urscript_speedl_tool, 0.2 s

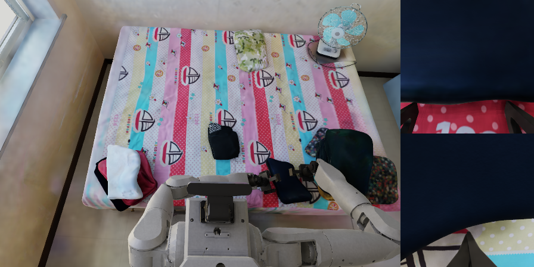R 640 1360 363, -3 100 2, 2 -2 100, 0. L 460 1379 328, 73 67 12, 16 1 -99, 89. Camera 1391, 1 90 43, 100 -1 0

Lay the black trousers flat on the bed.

speedl(in_tool([0.069, -0.013, 0.016, 0.03, 0.75, 0.00]), a=5) # right
rq_move(255) # right
speedl(in_tool([-0.038, -0.017, -0.058, 0.00, 0.01, -0.02]), a=5) # left
rq_move(0) # left
